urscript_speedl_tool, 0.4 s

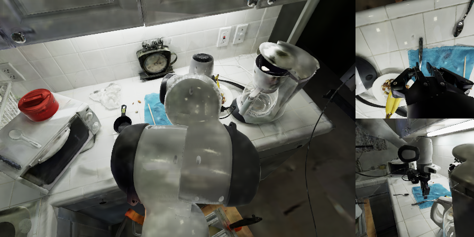R 73 759 522, -1 100 -2, -100 -1 -8, 28. Camera 817, -1 83 56, 100 2 0

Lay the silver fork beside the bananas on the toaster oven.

speedl(in_tool([-0.001, 0.001, 0.000, 0.00, 0.00, 0.00]), a=5)
rq_move(167)
